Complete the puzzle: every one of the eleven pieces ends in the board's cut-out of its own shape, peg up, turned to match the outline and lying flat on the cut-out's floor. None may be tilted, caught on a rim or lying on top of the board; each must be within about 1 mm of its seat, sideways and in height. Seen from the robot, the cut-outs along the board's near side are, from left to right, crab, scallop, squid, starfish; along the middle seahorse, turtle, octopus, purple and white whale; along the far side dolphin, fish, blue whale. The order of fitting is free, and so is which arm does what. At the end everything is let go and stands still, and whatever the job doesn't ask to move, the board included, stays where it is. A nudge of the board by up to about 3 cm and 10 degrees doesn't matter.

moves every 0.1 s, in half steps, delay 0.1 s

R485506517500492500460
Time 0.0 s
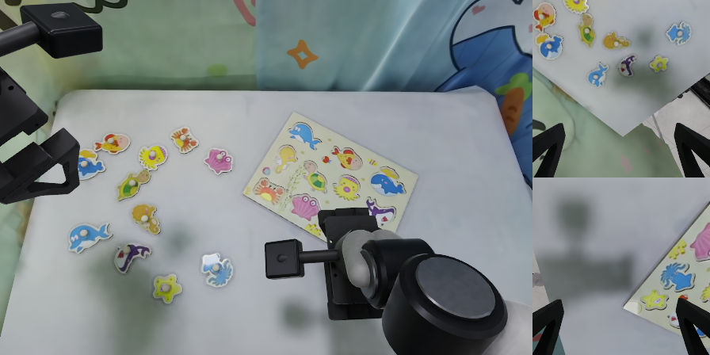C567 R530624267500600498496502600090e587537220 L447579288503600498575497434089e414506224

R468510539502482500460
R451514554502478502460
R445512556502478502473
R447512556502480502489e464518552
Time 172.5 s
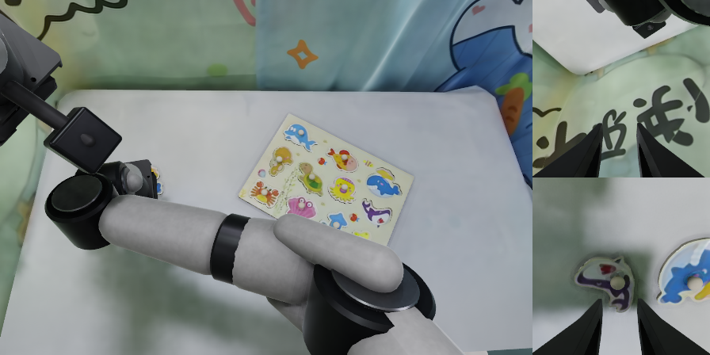C567 R451648295500600500479500598027e520570253 L436579300462591519455500411027e420497215

R496506496
R500504496
R500504498
R500504498
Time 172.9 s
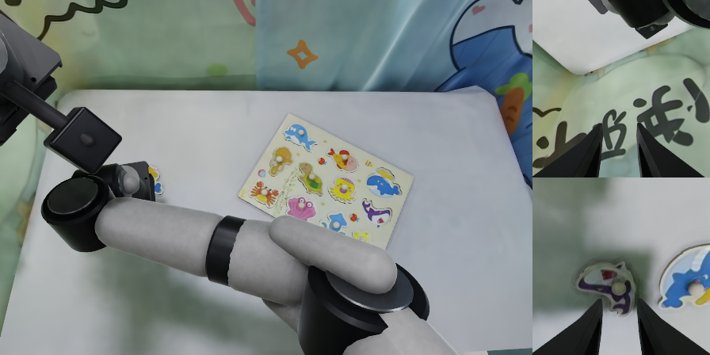C567 R451649295500600500479500598027e519570253 L436579300462591519455500411027e420497215

R500502498
hold
hold
hold
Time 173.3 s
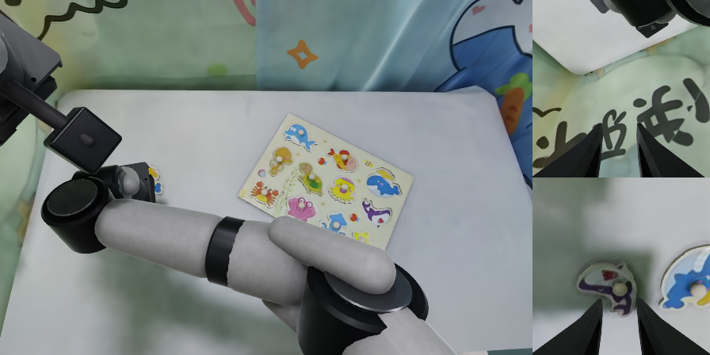C567 R451649294501600500479500598027e519570253 L436579300462591519455500411027e420497215

R498506498
R494512498
R492512498
R494510498
R494510500
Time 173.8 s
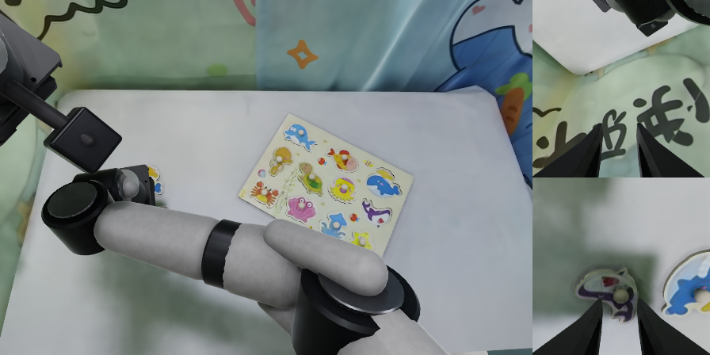C567 R451651294501600500480500598027e518571252 L436579300462591519455500411027e420497215

R496510500
R496508500
R496508502
R496506502
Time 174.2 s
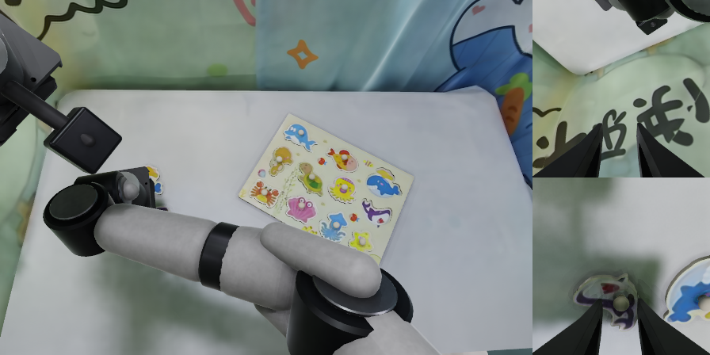C567 R450653294501600500479500598027e517572252 L436579300462591519455500411027e420497215

R498504500
hold
hold
hold
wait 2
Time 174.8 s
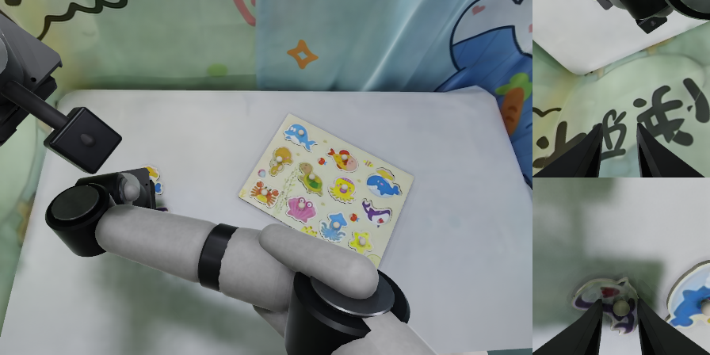C567 R450653294501600500479500598027e517573252 L436579300462591519455500411027e420497215

hold
R500500500500498502473
R500500500500498502473
R500500500500500500487
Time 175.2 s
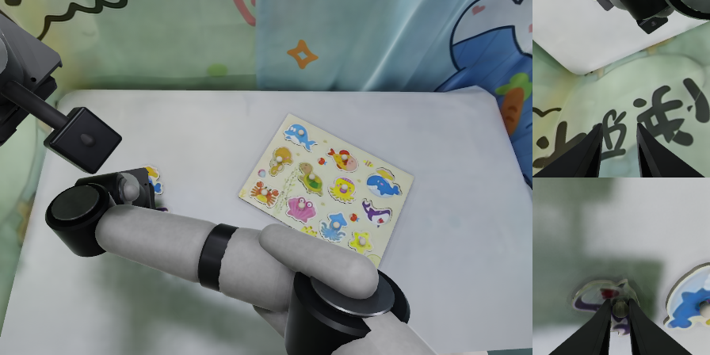C567 R450653294501600500478500598011e517573252 L436579300462591519455500411027e420497215

R500500500500500500491
R500498500500500500491
R500500500500500500491
R516484499500494498491
R530468497500486496491
R556464503500474496491
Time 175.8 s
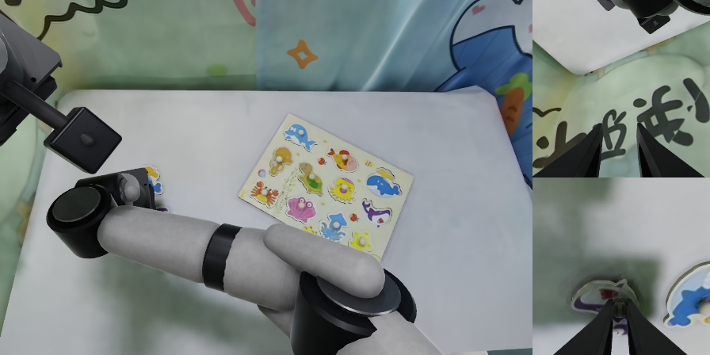C567 R452651293501600501474499597011e522571253 L436579300462591519455500411027e420497215

R572472507502466496491
R586484508502468494491
R588488508500470492491
R562490505500480494491
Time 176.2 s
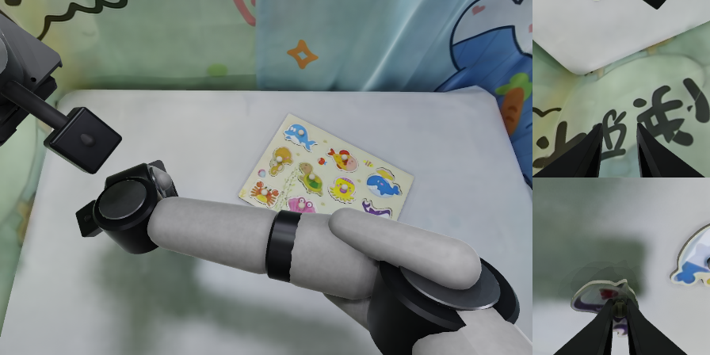C567 R465646295502600503452499588011e535564254 L436579300462591519455500411027e420497215

R560490507502480496491
R566492503502472498491
R562492505502476496491
R572496511502480494491
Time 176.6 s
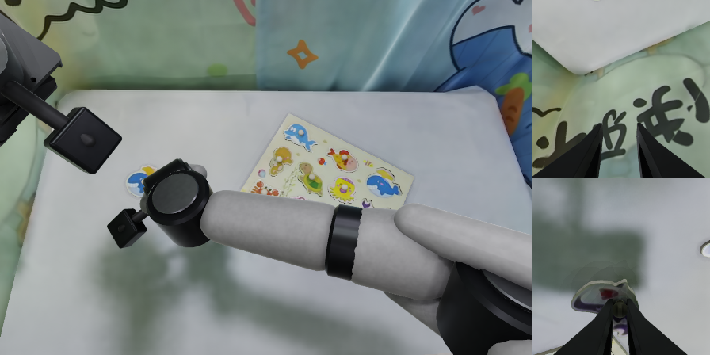C567 R477644295504600503439500579011e546559253 L436579300462591519455500411027e420497215

R570494507502474496491
R560492505502476498491
R572494509502480496491
R574496505502474496491
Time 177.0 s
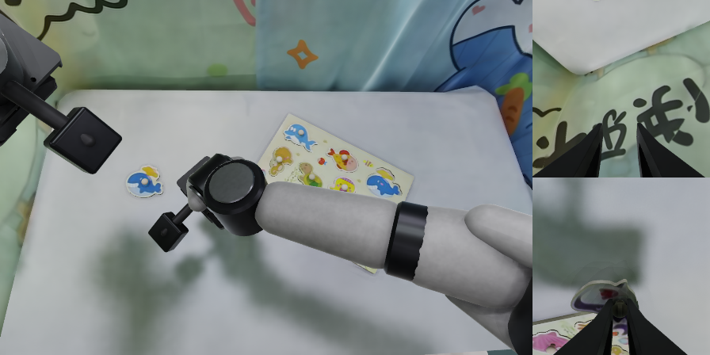C567 R488643296505600505426500567011e555553250 L436579300462591519455500411027e420497215

R568496503502478496491
R570498507502480496491
R570498507502476496491
R572498507502478496491
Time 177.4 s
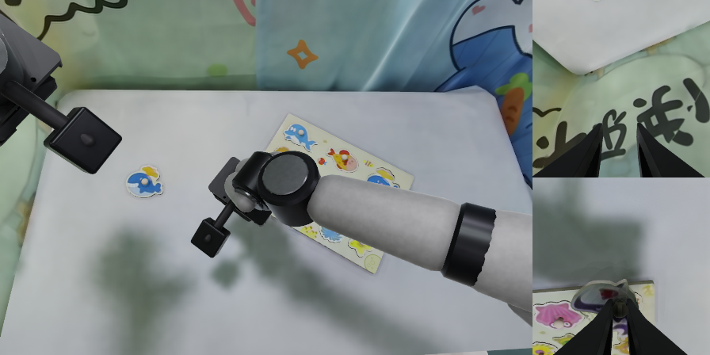C567 R502643297505600507414500551011e563548245 L436579300462591519455500411027e420497215

R578500506502478496491
R582500508502476496491
R574500505500478496491
R572500507502478496491
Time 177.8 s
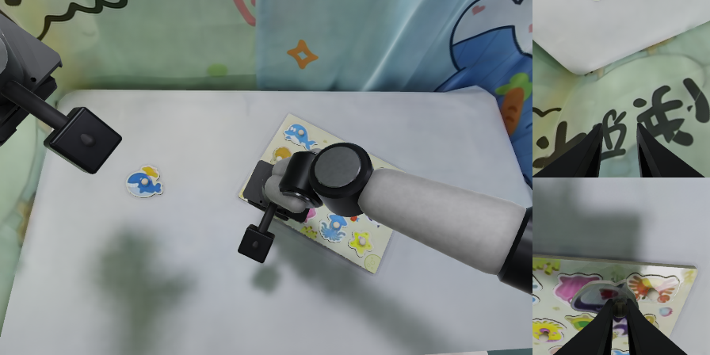C567 R516643298505599509407501536011e568544242 L436579300462591519455500411027e420497215

R574500505502474496491
R570500503500480496491
R572500505500480496491
R572500505502474496491
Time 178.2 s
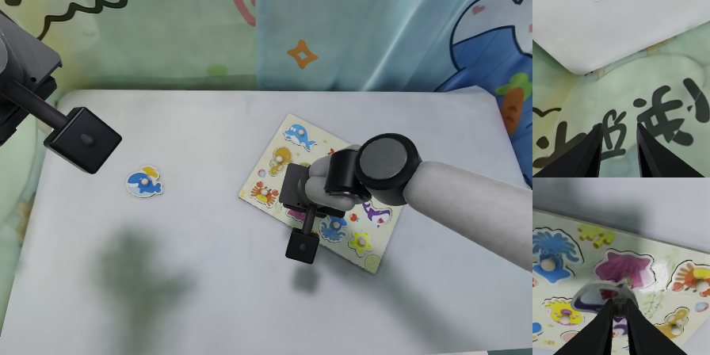C567 R528643299505599511402503519011e571541239 L436579300462591519455500411027e420497215

R564500505502478496491
R570500507502478496491
R570500509502472496491
R560500507502480496491
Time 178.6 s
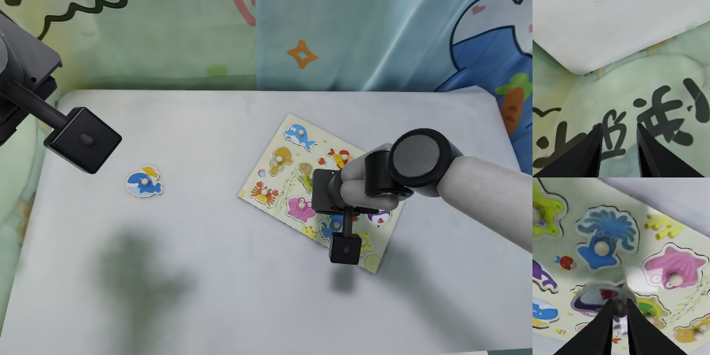C567 R540644299505599513400505502011e573540237 L436579300462591519455500411027e420497215

R560502505500480498491
R562506503500472498491
R554506503500480498491
R548508498500482498491
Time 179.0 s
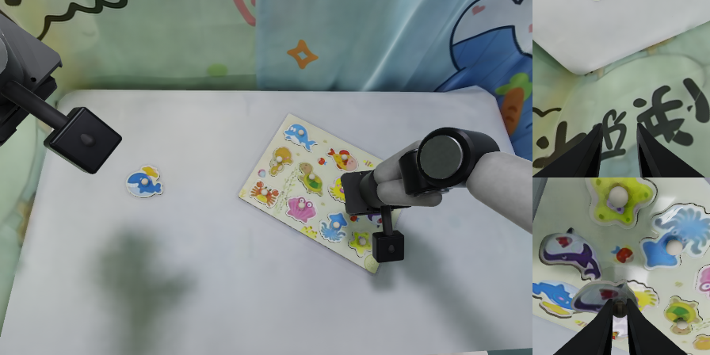C567 R552645300505599515401507486011e574540236 L436579300462591519455500411027e420497215

R544506502500478498491
R542506502500482498491
R534510502500478498491
R524512503502472498491
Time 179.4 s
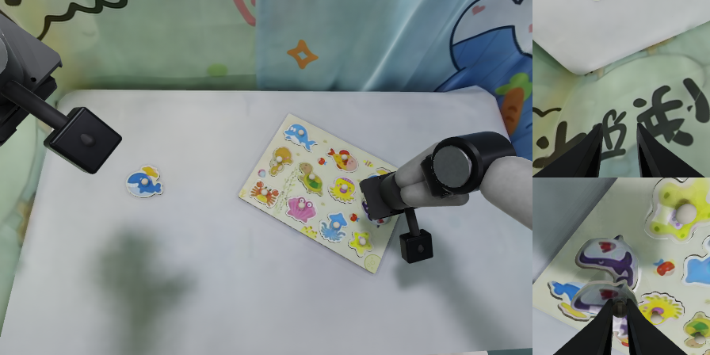C567 R559646301503599516405508471011e575540236 L436579300462591519455500411027e420497215

R514510503502482498491
R504514496
R500516494
R502518494
